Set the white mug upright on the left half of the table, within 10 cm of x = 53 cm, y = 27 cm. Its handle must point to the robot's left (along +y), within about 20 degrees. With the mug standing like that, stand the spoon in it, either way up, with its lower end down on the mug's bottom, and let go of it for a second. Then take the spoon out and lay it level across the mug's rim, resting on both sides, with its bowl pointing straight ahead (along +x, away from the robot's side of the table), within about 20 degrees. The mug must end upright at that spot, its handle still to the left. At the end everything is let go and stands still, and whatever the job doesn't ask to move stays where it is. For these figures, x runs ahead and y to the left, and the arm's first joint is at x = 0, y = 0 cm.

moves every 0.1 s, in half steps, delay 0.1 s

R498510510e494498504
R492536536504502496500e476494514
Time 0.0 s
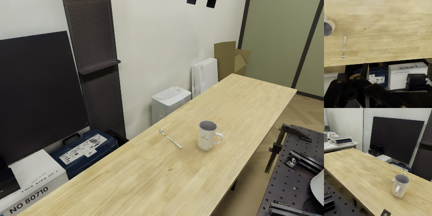C532 R523519393482598494436484425085e630456325

R487576578508504492500e448488532
R485626624512506488500e416484555
R491676660516504482500e389484581
R503722682516500478500e367492607
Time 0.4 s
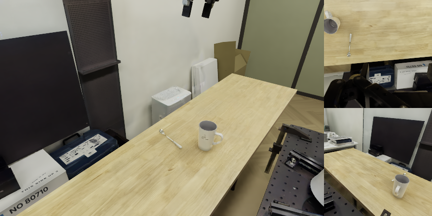C532 R521529404485599498433488426085e624455329

R505670634512498482500e397498587
R519690632510494482500e393510601
R533710632512490482500e391524615
R557750632512486482500e385542635
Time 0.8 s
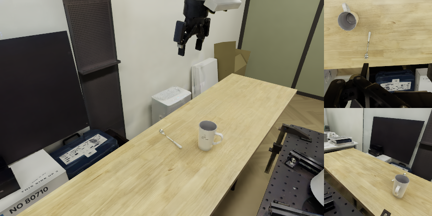C532 R523560425494600504432499427085e608455343

R549694596508488486500e415538607
R559710578504486486500e417552619
R562714558502482490500e427566623
R572730537502478492500e433580631
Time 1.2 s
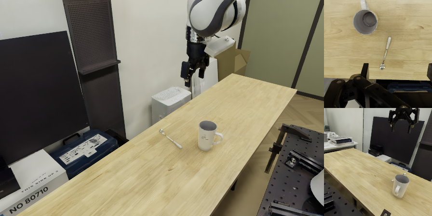C532 R531590438502600507435507425085e595460358

R578730513498476494500e443590630
R570706495496478498500e457590618
R552660486494482502500e471578594
R530602488496486502500e484554562
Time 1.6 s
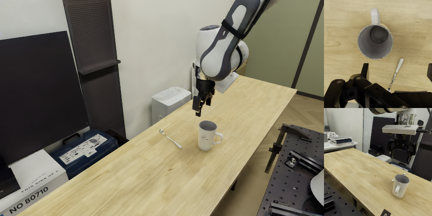C532 R544624441506600507442509419085e585472377

R510548496498490502500e496528532
R496510504500492502500
R490492510502494504500
R490488512502494504500
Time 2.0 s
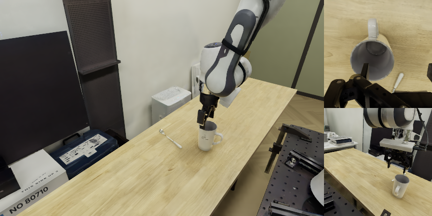C532 R548638438505600504445506417085e582479385

R496490510502494502500
R498490510
R500492508
R500492504
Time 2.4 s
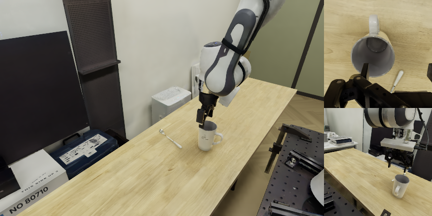C532 R547638440504600505446507416085e583479385

R500494500
R500494498
R500496498
R500496498
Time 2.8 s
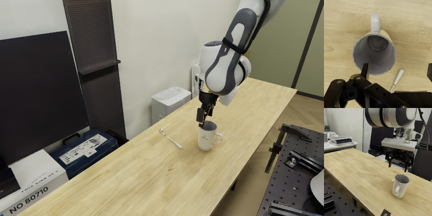C532 R547637440504600506447507415085e583479385

R502498496
R502500496
R504500496
R504500496
R502500496
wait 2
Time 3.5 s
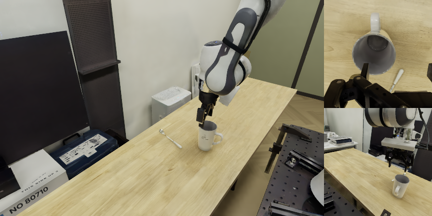C532 R547637440504600506447507415085e583479385

hold
hold
R500508500500502500485
R500516502500502500485
R500534504500502500460
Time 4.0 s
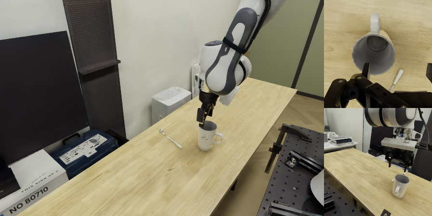C532 R547637440504600505447507415077e583479385

R500550506500502500470
R498552508500502500473
R496558510502502500469
R494558516502502500479
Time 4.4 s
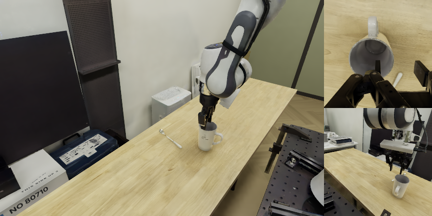C532 R548640438504600504447506415052e583480386

R494554518504502500489
R492550520
R492546518504502500495
R492544518502502500495
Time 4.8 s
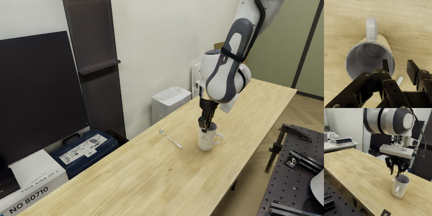C532 R548645438504600504448506415031e581484389

R492542518502502500495
R494538518
R494536516
R494534516
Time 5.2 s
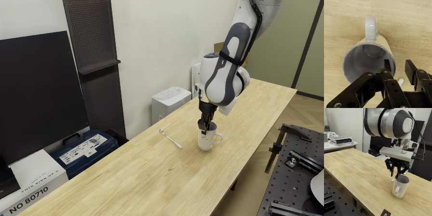C532 R548648438504600504448505415026e580486390

R494530516
R496526516
R496522516
R496522516
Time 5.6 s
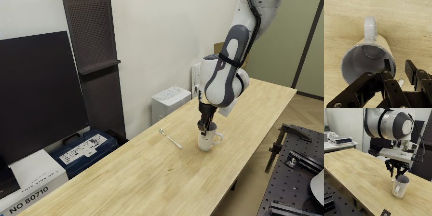C532 R548649438504600504448505415026e579487391

R496520514
R496516508
R496508504
hold
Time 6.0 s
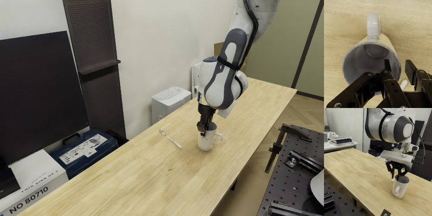C532 R548652440504600505447506415026e578490392

hold
R500494500
R502496498
R502496498
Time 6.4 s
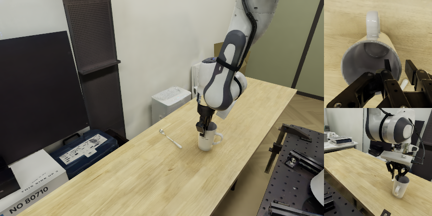C532 R547652441504600505447507415026e577490392

R502496498
R502496498
R502496498
R502496498
R502496498
R502496496
R502496496
R502496498
R502496498
R502496496
R502496496
R502498496
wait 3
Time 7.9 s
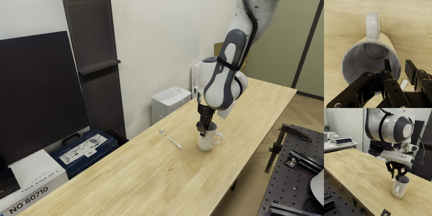C532 R547652440504600505447507416026e577490392

R500500500500500500474
R500500500500500500475
R500500500500500500477
R500500500500500500487
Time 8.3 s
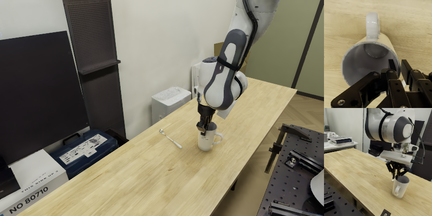C532 R547652440504600505447507416010e578490392

R500500500500500500494
R500500502500500500494
R500500502500500500494
hold
R496490498
R492480496500504500494
R478460482500512500494
R464442470500518500494
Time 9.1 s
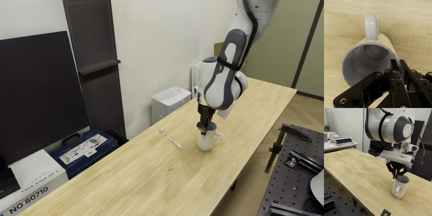C532 R547651440504600505446507416006e577489391

R446444452500528500494
R434452439500534500494
R438466438500534500494
R438478438500536500494
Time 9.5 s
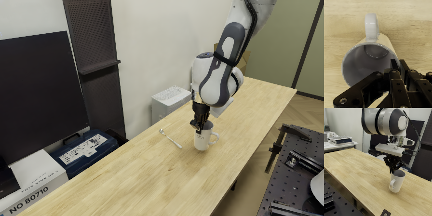C532 R539646434504600505436507423006e575485386

R440486440500540500494
R444490446500540498494
R440490444500540498494
R434490445500542500494
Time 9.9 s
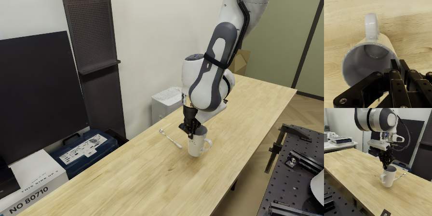C532 R531645425505600504425507434006e569484379

R434490449500540500494
R430490449500540500494
R428490449500542500494
R430492453500540500494
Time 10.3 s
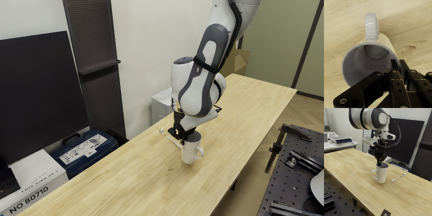C532 R520644414506600503413507451006e563484372

R428494449498540500494
R426496449498542498494
R428500451498540498494
R424502451500540498494
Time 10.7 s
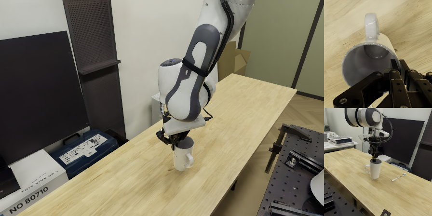C532 R510643405506600502405507469006e559484365

R422506449500542500494
R426510451500540500494
R424514449498540500494
R422514447498542498494
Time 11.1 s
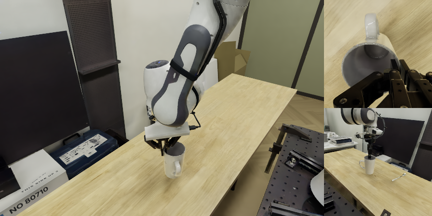C532 R500642396506600501401506488006e555485358

R424514449498540498494
R420514447500540498494
R418514445500542500494
R422514447498540500494
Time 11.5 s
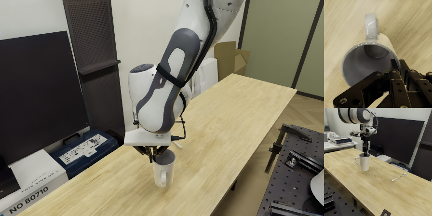C532 R492642388507600500400507505006e552487353

R420514445498540500494
R418516445498542498494
R420516447498540498494
R418516445498540498494
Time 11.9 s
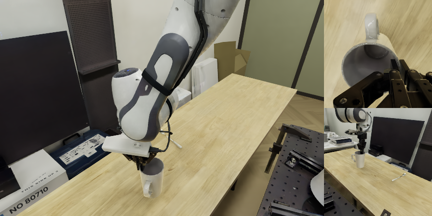C532 R480642378506600499404506527006e548490347

R416518441498542500494
R420518445498538500494
R426526449498534500494
R436532456498530498494
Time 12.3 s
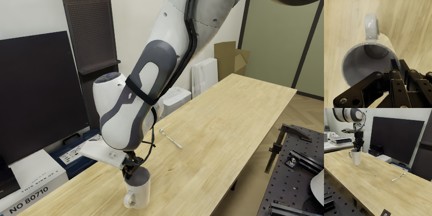C532 R470642369506600498411506545006e545494342

R444534464496526498494
R456532474496520500494
R464534482496516500494
R470534486496512500494
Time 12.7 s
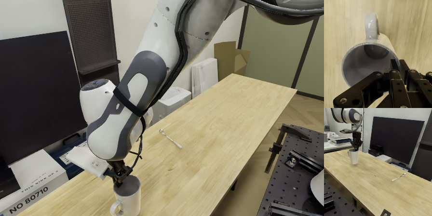C532 R464644364506600498416506554006e542498339

R474534486496510498494
R476534486496508498494
R478530484496508500494
R480530486496506500494
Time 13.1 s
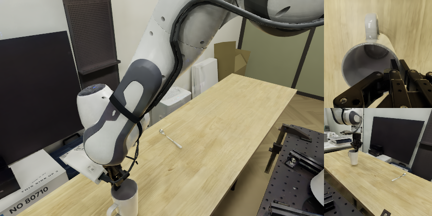C532 R462648363506600498418506558006e540502339

R482530486496506500494
R484524488
R484522490
R486520490
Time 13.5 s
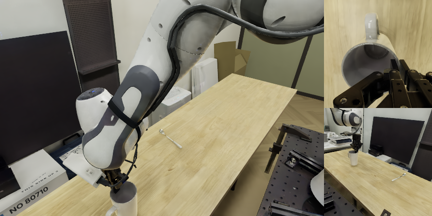C532 R462650363506600498419506559006e539504338

R486516490
R486514490
R486514490
R486514490
R486514490
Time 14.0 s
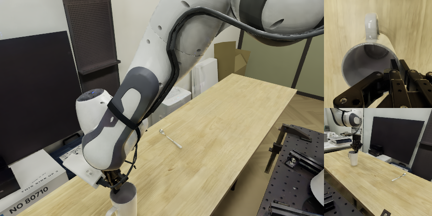C532 R461650363506600497420506559006e539505338

R488512490
R492510494
R496504498
hold
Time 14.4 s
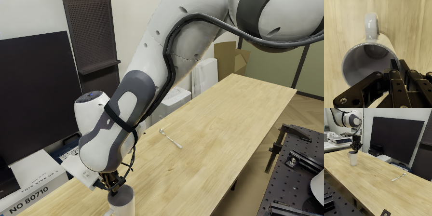C532 R460652362506600496421507560006e538506338

hold
R504502500
R504502500
R504502500
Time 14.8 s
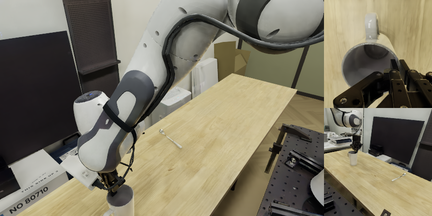C532 R459652362506600496421507561006e538507338

R504502500
R504502500
R504502500
R504502500
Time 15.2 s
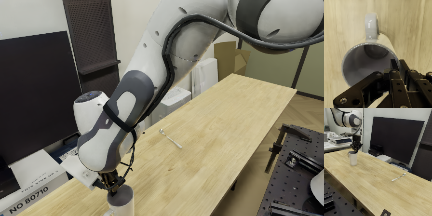C532 R459652362506600496420507560006e538507338

R504502500
R504502500
R504502500
R504502500
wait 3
R504502500
R504502500500500500532
R504502500500500500532
R502502500500500500531
R494496502500500502521
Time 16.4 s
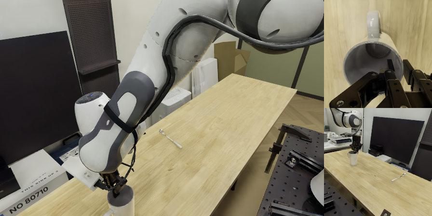C532 R461653362507600495420508560022e538507338

R488482502502500502512
R488472500
R492446502500498502500
R494422504
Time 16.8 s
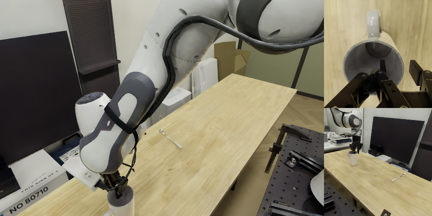C532 R461652362506600496420507560038e539506338

R514416522500490500500
R536418540502482496500
R558444558504474494496
R571468569506468494500
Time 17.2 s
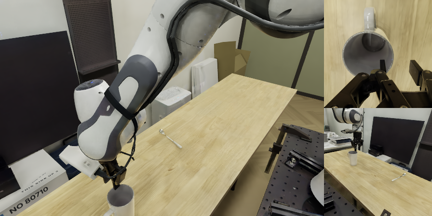C532 R460644366504600497417505556038e541501338

R573488573506466494500
R571500577506464496500
R567506577508464496500
R563508576508464498500
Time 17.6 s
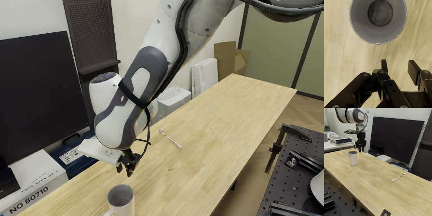C532 R469644377507600501409506542034e543497342

R559508574508464500500
R557508574506462500500
R557508574506462500500
R557510574506462500500
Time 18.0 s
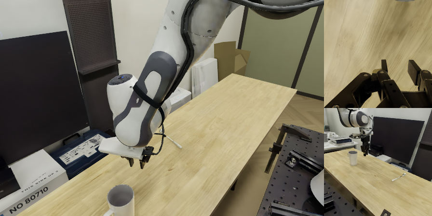C532 R478648389506600506403505525034e544497347

R555512572506462500500
R553514570506462500500
R551516568504462502500
R549520570504462502500
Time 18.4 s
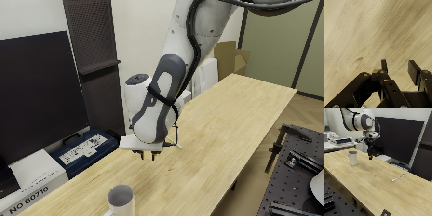C532 R486650400505599511401504510034e544497352

R547524570504462502500
R547526570504462504500
R545528570504462504500
R543530568504462504500
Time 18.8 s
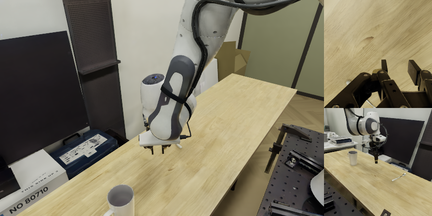C532 R496654413502599515401504490034e547498360

R543530568504462504500
R541530568504462504500
R541530568502462506500
R539530570502462506500
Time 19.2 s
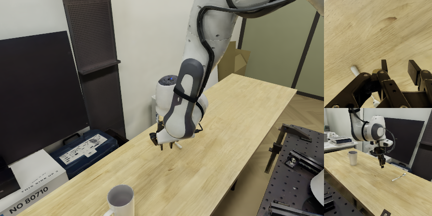C532 R504658423499598518403503474034e549501369

R539530570502462506500
R537528570502464506500
R518522548502472506500
R510520544500476506500
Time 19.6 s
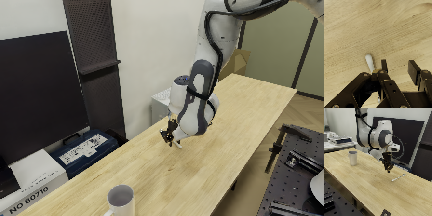C532 R514662435494598519410503456034e554505381

R502520538500476506500
R500518538500476506500
R502518538500480506500
R500516534500482506500
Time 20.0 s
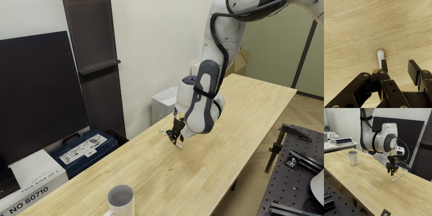C532 R518664440491598519415502448034e558507387

R496514528500486506500
R492512524500488506500
R490510520500488506500
R488510520500488506500
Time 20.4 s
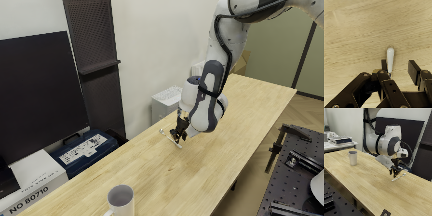C532 R521666445489598519418502442034e562509392

R490508520500488506500
R492508520500490506500
R490506516500492504500
R486506512500494504500
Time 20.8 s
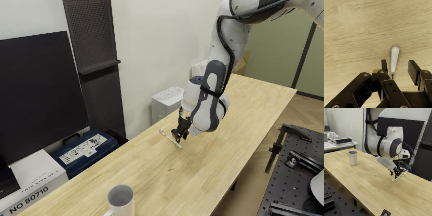C532 R522667447487597519421501439034e564510394

R482504508500496504500
R480504506500496504500
R482502504
R484502506
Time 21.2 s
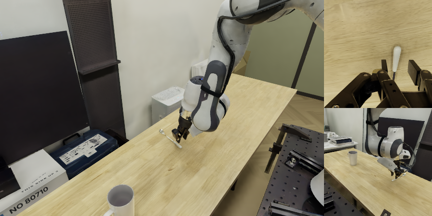C532 R522667447487597519421501438034e565510395

R486502504
R492502504
R496502504
R498502500
